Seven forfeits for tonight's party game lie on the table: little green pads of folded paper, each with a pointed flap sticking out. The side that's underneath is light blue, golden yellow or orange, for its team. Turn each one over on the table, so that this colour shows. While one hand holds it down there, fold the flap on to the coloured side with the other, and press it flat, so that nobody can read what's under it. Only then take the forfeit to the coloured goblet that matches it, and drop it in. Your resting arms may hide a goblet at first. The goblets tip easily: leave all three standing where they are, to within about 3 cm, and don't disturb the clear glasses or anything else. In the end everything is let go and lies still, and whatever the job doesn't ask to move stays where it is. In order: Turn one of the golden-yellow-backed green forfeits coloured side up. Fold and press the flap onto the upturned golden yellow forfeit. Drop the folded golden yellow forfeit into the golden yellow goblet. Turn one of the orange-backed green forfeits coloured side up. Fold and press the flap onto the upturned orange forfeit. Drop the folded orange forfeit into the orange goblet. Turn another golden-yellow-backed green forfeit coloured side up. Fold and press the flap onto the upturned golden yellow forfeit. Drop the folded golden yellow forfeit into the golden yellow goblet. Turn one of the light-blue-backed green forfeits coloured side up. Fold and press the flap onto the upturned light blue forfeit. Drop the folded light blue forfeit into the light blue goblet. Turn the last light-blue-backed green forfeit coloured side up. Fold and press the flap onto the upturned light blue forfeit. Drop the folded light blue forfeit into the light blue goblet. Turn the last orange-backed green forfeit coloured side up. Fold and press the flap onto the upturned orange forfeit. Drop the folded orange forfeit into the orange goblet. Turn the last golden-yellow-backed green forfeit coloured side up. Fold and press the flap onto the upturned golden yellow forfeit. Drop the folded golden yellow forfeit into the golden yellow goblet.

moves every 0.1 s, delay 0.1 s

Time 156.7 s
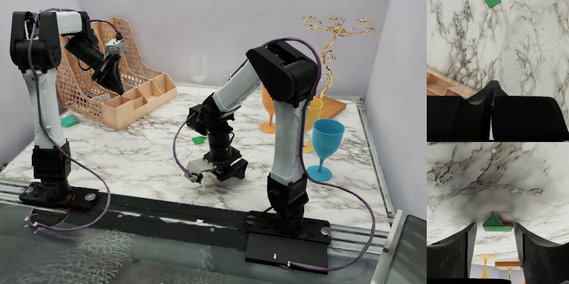C534 R515672458511599510434500575052 L428629507579561487483501401000

R498499502
R498499502
R499499501500500501483
R499499501500500500483
R500499500499500500487
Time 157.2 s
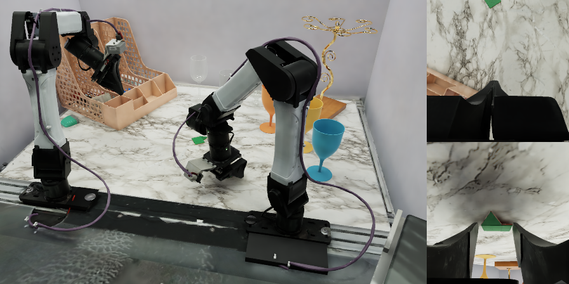C534 R515672458511599510434499575044 L428629507579561487483501401000

hold
hold
hold
R501501498499500500506
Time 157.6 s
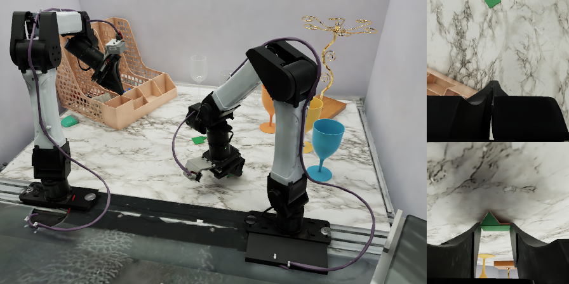C534 R514672459510599510434499575039 L428629507578561487483501401000

R501501498
R501501498
R501501499
R502501499
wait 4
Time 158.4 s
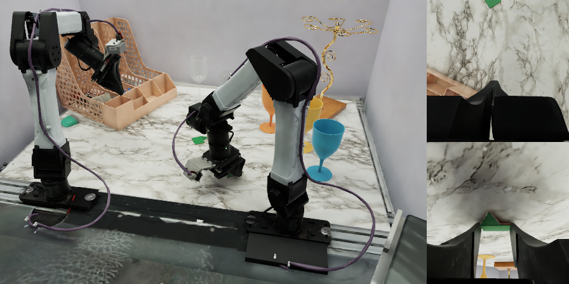C534 R515672459510599510435499576039 L428629507578561487483501401000

R499491493496501498500
R498482487492502497500
R478468492486508507500
R460459499481514516500
R446459510478522530500
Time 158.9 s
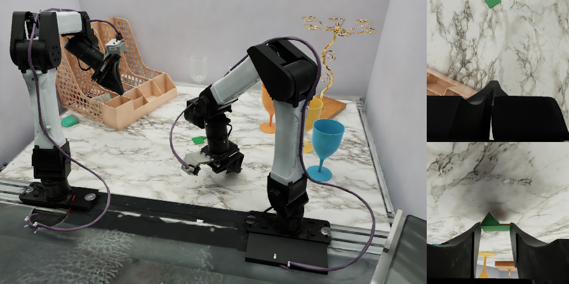C534 R511666459508600504436502577039 L428629507578561487483501401000

R442464516476527539500
R449472518477530544500
R449475521479530547500
R448475526484529551500
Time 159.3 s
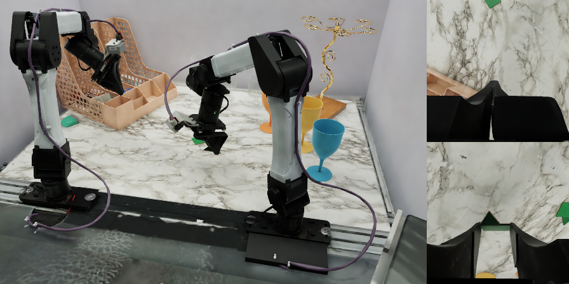C534 R497656467472596490458497591039 L428629507578561487483501401000

R445472535490529554500
R446466543498528557500
R449463543502528559500
R453453539509526561500
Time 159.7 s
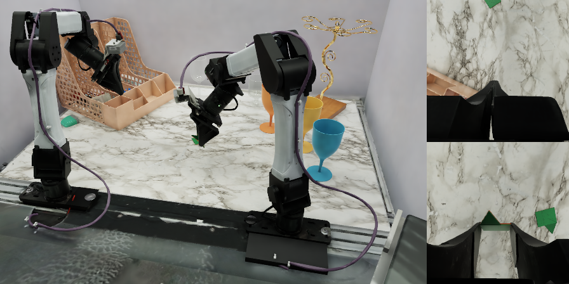C534 R487654476432573496490497599039 L428629507578561487483501401000

R455436540517526563500
R458438534521526562500
R463445525522528563500
R462475517516526554500
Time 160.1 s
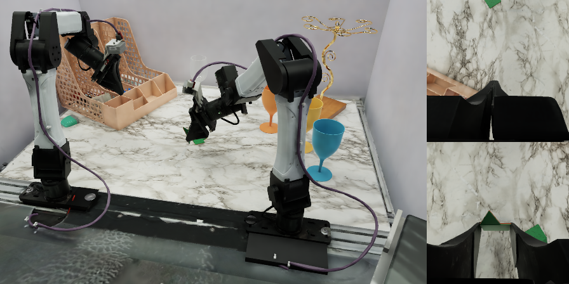C534 R479652483412545515514494599039 L428629507578561487483501401000

R457503511511523546500
R457522505506517536500
R457535499502512527500
R467527495503508522500
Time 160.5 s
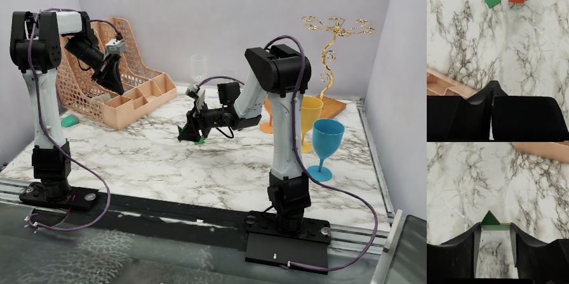C534 R473657487408526528528496596039 L428629507578561487483501401000

R479513496506506518500
R494493500509505515500
R505492496505503509500
R512494493503502505500
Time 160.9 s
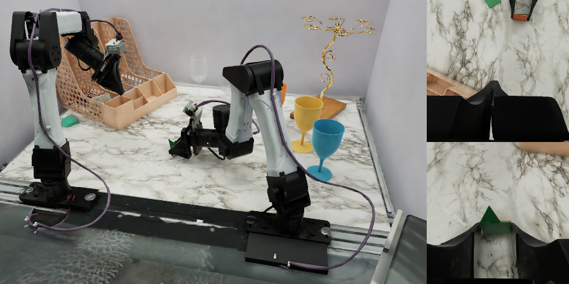C534 R467666485406514532532499595039 L428629507578561487483501401000

R516495492502501503500
R519496491501501502524
R520497490500500502524
R520498489497501500519
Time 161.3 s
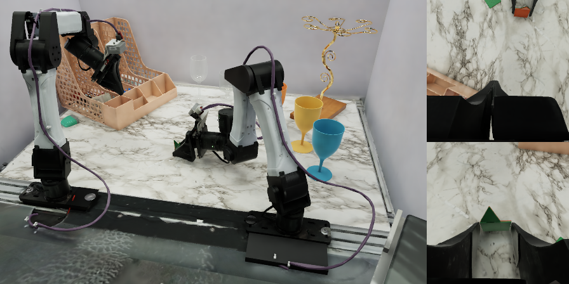C534 R471668483407513534534500594052 L428629507578561487483501401000

R518493491497501500500
R521491493492507496500
R525492494486513492500
R528497493478524483500
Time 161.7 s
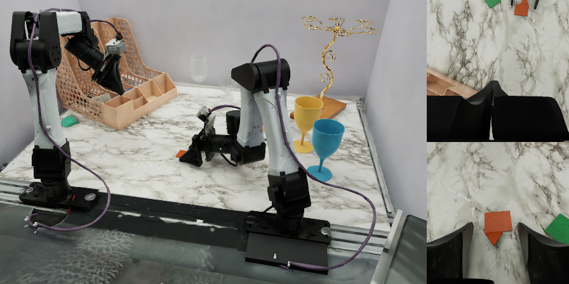C534 R478669480408518535537506593063 L428629507578561487483501401000

R530503493472534476500
R527505490468538476494 L500500499499500500500
R522507484465539478494 L500500497498499500500
R518507486463537482488 L504491497497498500500
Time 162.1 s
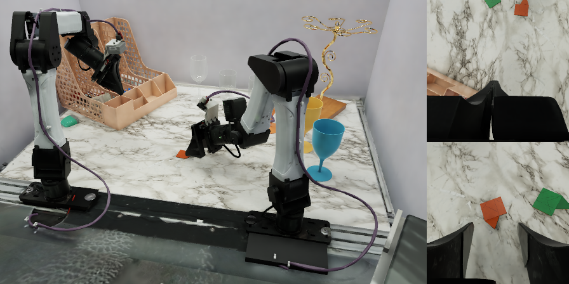C534 R484664478424542550560515578060 L428629507578561487483501401000

R514500491464537487492 L508482498496496500500
R509494495466535493485 L526472500500494499500
R505491495466533497490 L544464503505493498500
R502491496467531502483 L566474499511494496500
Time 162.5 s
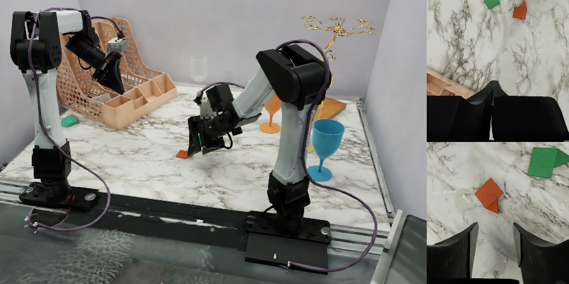C534 R487665475447568550582528550044 L431627506578561487487496401000

R499490497468529506489 L579484496515494493500
R498495499468527510482 L578507491514494491500
R498498499468525513489 L575522495513494491500
R499497504471524517482 L568535499512495491500
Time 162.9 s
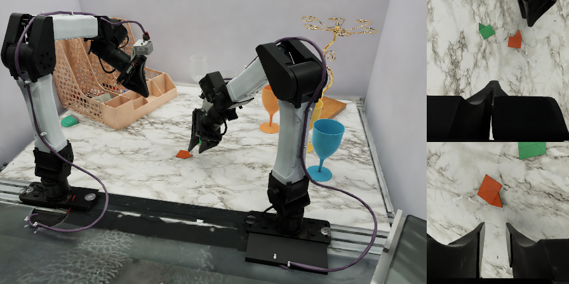C534 R486662474455580539589541517024 L453628496579560489485501401000

R497495506475522520489 L564540501512496491500
R496495507480518520489 L554539502511497491500
R496495508485515520500 L547538503511498492500
R496497508490512517493 L536537505508498494500
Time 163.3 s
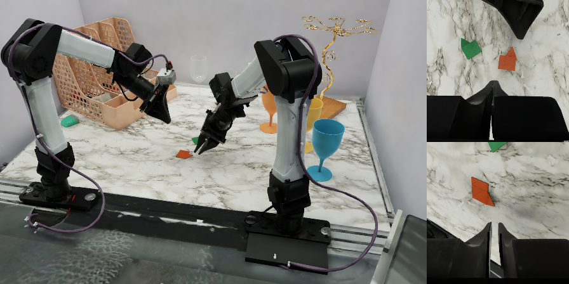C534 R488664474452583528583553485006 L468646487580559488484501401000

R498499508493510515500 L527536505507499495500
R500505505496507511500 L517528505505499497500
R503512500497505507500 L510521505504499498500
R501509500499503504500 L509508507505499497500
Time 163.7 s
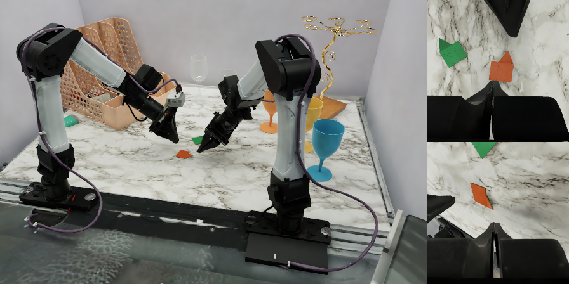C534 R490665475446581525575559472000 L472661484579560486484499401000

R498504501501501503500 L509499509505499496500
R495498505503500503500 L510494510506500496500
R495497505504500504500 L510493510506500496500
R496497505503500503500 L510493509505500496500
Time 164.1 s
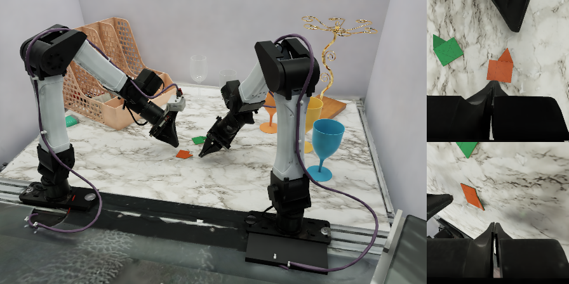C534 R491668474446581523575559469000 L472663484579560487484499401000

R496497505503501503500 L510493509505500496500
R497498504502501502500 L509494508505500496500
R498499502 L507495507504500497500
L504496505503500498500
